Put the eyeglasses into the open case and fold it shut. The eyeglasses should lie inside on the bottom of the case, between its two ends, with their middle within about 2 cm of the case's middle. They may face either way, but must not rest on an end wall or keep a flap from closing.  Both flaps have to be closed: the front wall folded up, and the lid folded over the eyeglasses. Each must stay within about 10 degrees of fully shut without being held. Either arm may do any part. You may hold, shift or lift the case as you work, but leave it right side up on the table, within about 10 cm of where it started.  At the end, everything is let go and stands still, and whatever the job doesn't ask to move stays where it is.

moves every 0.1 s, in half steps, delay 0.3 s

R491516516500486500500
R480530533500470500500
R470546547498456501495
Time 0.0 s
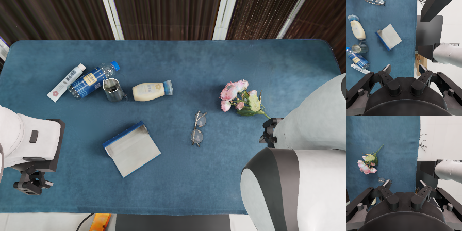C566 R555642281502600502501502400085e556559161 L432645279502600499499499400085e430559162

R465560557496448499495
R465566561496446499494
R466566565496444499500
R468564566495444498495
R469562568495442498500
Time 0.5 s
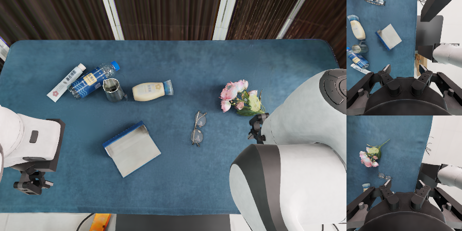C566 R550647286501600504520504402080e557557167 L432645279502600499499499400085e430559162

R470562570495442498495
R470562570495442498500
R470564570495442498500
R470564570495444498500
R474558564497444497495
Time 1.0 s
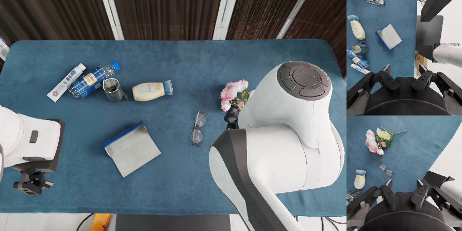C566 R543657296500600503552503414073e558552183 L432645279502600499499499400085e430559162

R478550557497446497495
R483544548497444497494
R486540543497444497500
R487540541497444497500
R487540541497444499500
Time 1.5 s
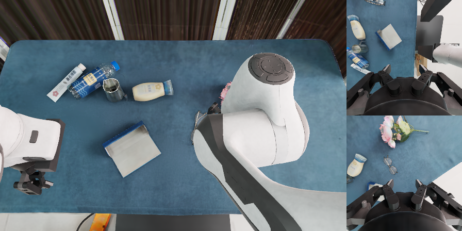C566 R538666306499600502577502436067e557551199 L432645279502600499499499400085e430559162

R484542540497446499500
R484544540497450499500
R479558548497466499500
R471570557497480499500
R476560547497488499500
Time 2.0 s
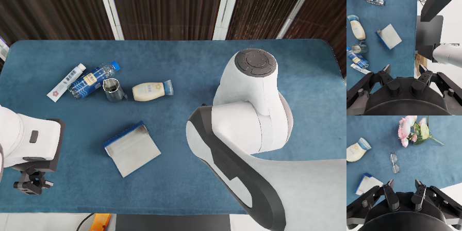C566 R535672311500600501594501465065e554552209 L432645279502600499499499400085e430559162

R474570547498492501500
R473576550
R472580552
R475570543
R475568538
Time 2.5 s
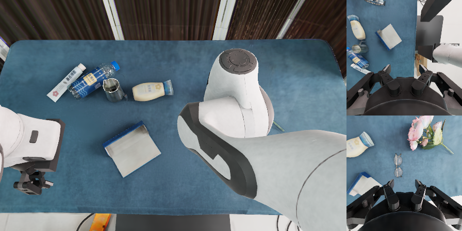C566 R531681318501600501597500475065e551554220 L432645279502600499499499400085e430559162

R476560534
R477554530
R479548524
R480544522
R483538519
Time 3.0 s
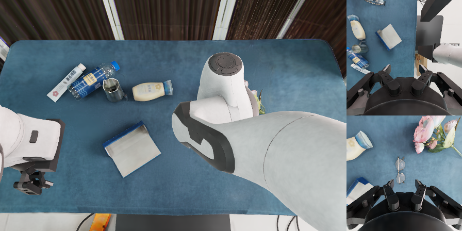C566 R529691324501600501597499476065e548559231 L432645279502600499499499400085e430559162

R485534516
R485532516
R484530514
R484530514
R487526511
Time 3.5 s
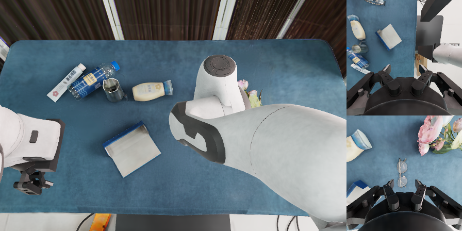C566 R527697327501600501597499476065e546562236 L432645279502600499499499400085e430559162

R488520508
R489516506
R489514506
R489512506
R489512504
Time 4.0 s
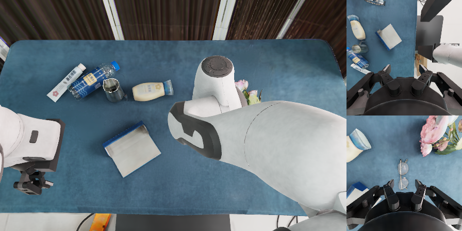C566 R526699328501600501597499476065e545563239 L432645279502600499499499400085e430559162

R491512503
R494510502
R499506503
hold
hold
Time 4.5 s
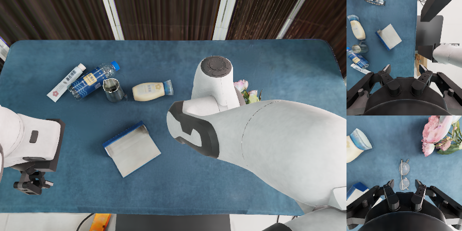C566 R525700329500600501597500476065e545564240 L432645279502600499499499400085e430559162

R502496499
R502496499
R501496497
R501498497
R501498497
R501498497
R501498497
R501498497
R501498497
R501498497
R501498497
R501498497
R501498497
R501498497
R501498497
R502522499499500498487
R504540499499500498487
R502548499499500498490
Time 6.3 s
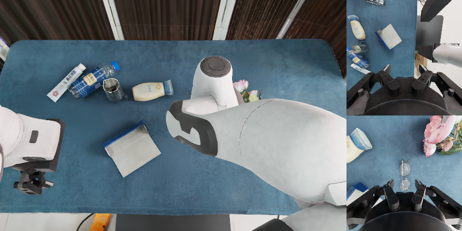C566 R525701329500600501597500477065e544565241 L432645279502600499499499400085e430559162

R503556503500500500495
R502556506
R500552506
R500540506
R499536509
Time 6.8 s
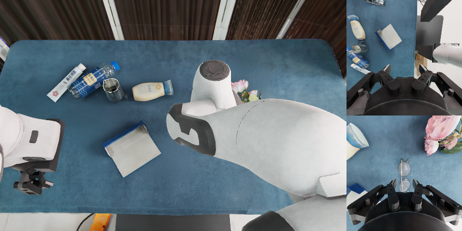C566 R525705328500600500597500477049e544566243 L432645279502600499499499400085e430559162

R499532509
R497532510
R497532510
R497534510
R498532511
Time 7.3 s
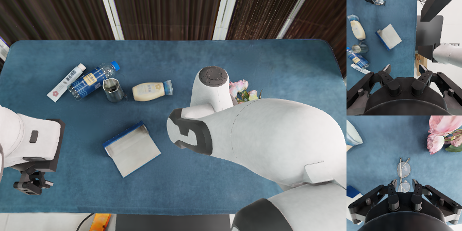C566 R526711328501600500597499477048e543568246 L432645279502600499499499400085e430559162

R496526512
R496520512
R496516512
R494514513
R494514513
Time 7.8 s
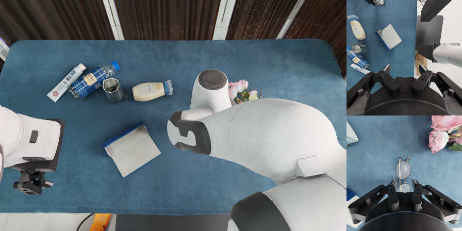C566 R526714328501600500597499477048e543570247 L432645279502600499499499400085e430559162

R496512512
R497510510
R499506504
hold
hold
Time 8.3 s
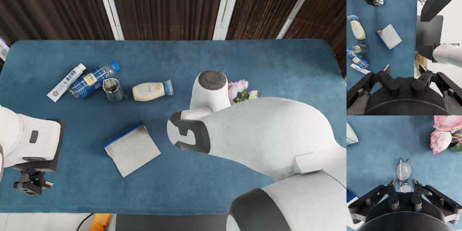C566 R525715329500600500597500477048e543571249 L432645279502600499499499400085e430559162

hold
hold
hold
hold
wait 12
R501500497499498498460
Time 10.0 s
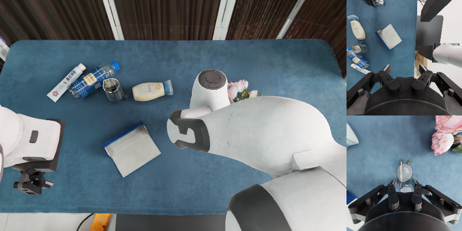C566 R525715330500600501597500477048e543571249 L432645279502600499499499400085e430559162

R501500497500498500460
R500500500500498500460
R500500500500500500464
R500500500500500500472
R500500500500500500472
R500500500500500500472
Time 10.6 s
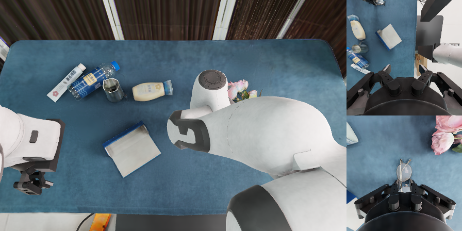C566 R525715329500600500597500477029e543571249 L432645279502600499499499400085e430559162

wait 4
R497472499
R493444498
R481406494
R469378485
R453384476
R440402468
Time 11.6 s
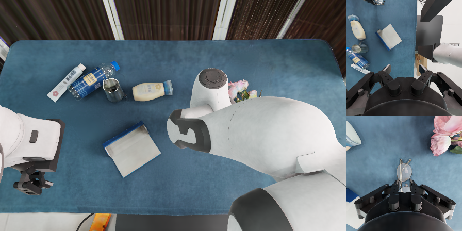C566 R525711330499600501597501478028e543569246 L432645279502600499499499400085e430559162

R436436463497520497490
R439466465496536495490
R437486465496546495490
R435496468496550495490
R427500469496550495490
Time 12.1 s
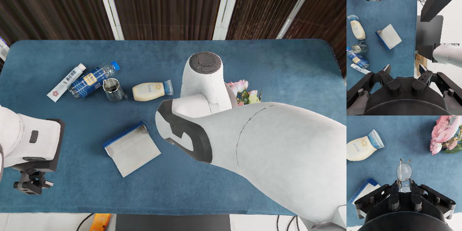C566 R515694328498600502597503475028e544562236 L432645279502600499499499400085e430559162

R420500467496548495490
R430500472496540495490
R427500473496540495490
R426500476498542494490
R429500481498548494490
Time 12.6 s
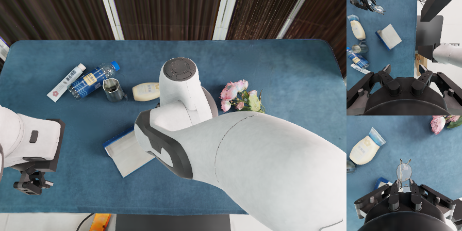C566 R501693322498600501586503450028e540561234 L432645279502600499499499400085e430559162

R431502486498552494490
R437504490498552494490
R443508495498550494490
R434518494497536492490
R427524492497522492490
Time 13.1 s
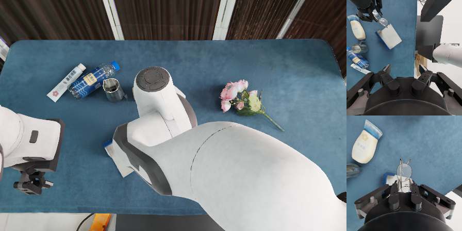C566 R487692316497600501570503429028e536561232 L432645279502600499499499400085e430559162

R435526496497512492490
R442532497497508492490
R451534500498506494490
R457534505500504494490
R462532507500504494490
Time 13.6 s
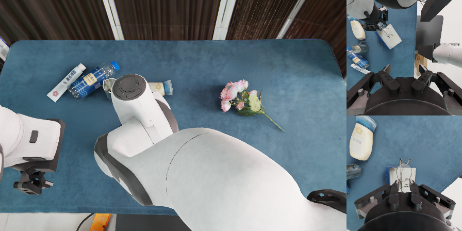C566 R476694311497600501558502419028e532563232 L432645279502600499499499400085e430559162

R465528510500504494490
R468524511502504495490
R472522512502504495490
R475520513502504495490
R475520513502504495490
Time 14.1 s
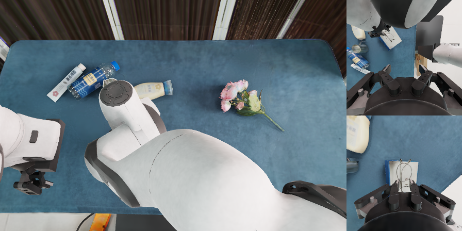C566 R469698309498600499558500418028e528565234 L432645279502600499499499400085e430559162

R473522514502504495490
R478520514502504495490
R482516515502502495490
R486514515502502495473
R489512517504504494473
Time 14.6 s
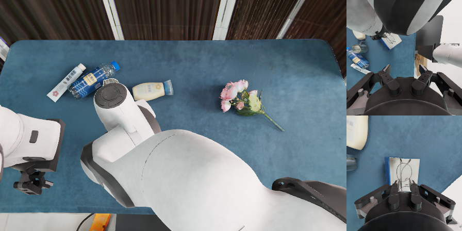C566 R466699308498600499557500418028e527567235 L432645279502600499499499400085e430559162

R491512516504504494473
R491512516502504495490
R490510514
R493508511
R498504507
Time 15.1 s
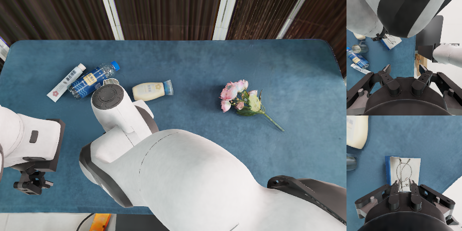C566 R465700308499600499557500418027e526567236 L432645279502600499499499400085e430559162

hold
R504498499
R505496496
R505496496
R505496496
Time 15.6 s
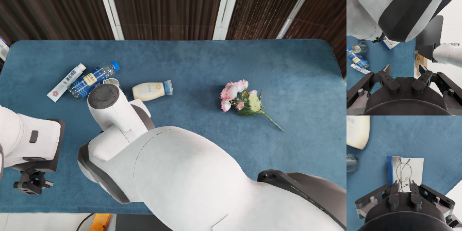C566 R464702310500600500556500417027e524569237 L432645279502600499499499400085e430559162

R503496497
R503496497
R501496497
R501494497
R501494497
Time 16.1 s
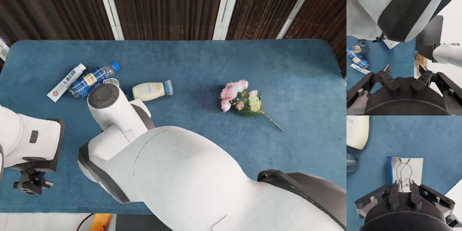C566 R464702310501600499556499417027e524569237 L432645279502600499499499400085e430559162

R502496499
R502498499
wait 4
R498522501 L497518497494486496492
R494544502500502500490 L492534496490472489492
R493560505 L490550495484460485487
R492572507 L487562494480454480492
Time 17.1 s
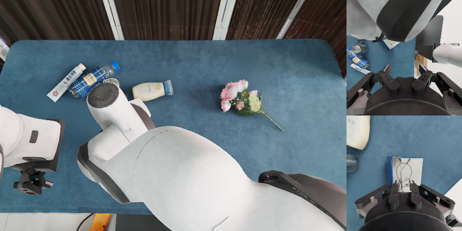C566 R464701310501600500556499417027e524569237 L432645279502600499499499400084e430559163

R487566511 L487568494480452480487
R486556514506502504490 L488570496480450480492
R485546516506502504490 L489570500480448480487
R485540518506502504490 L489568500480448480492
R485530518 L490568501481448481487
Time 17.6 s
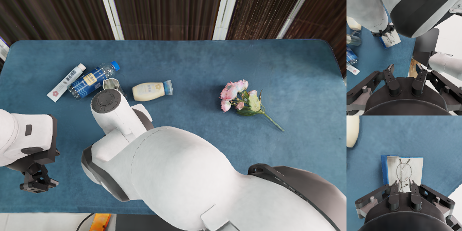C566 R465709309502600498556497417027e522572240 L430652278512599491521488403064e431557169

R485522518 L490568501481448481492
R485516518505500502514 L489568500481448481487
R485512518505500502507 L489568500481448481492
R485498518505500502507 L489566500481448481487
R488486515 L489564500481448481492
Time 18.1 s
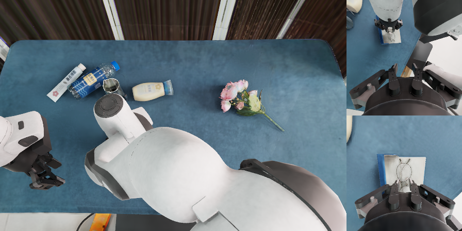C566 R465713309502600498556497417027e521574241 L428664277529594484548471417043e430553181

R493470509 L492562501481448481487
R497456503 L494560500481448481492
R499452503 L496558501479450482487
R500452500 L498556501479450484492
R499464503497502499524 L501554502479450484487
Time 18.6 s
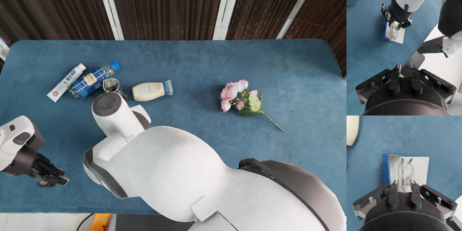C566 R463712311500600500556500417034e520574241 L426673276544589484564457436024e428551190

R498476505497502497524 L503552501479448484492
R493492511497502497540 L508560499482454485494
R493504515497500497535 L512566498483460489500
R493524515497500497531 L527576499486466490500
R493540515495500498523 L538582499484468491500
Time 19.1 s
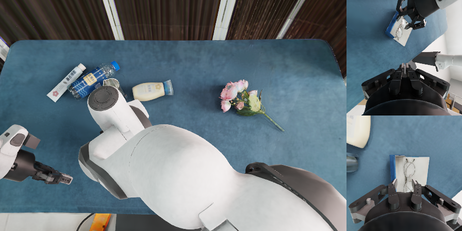C566 R462706313499600502556502417050e521572240 L427681276558581489573443462006e425551201

R497554510495500498514 L554582502486470490495
R498562505497500497506 L566580502487472492514
R499558504 L571576502487472492500
R498554505 L572570500487470492500
R498536505 L561560499489476493492
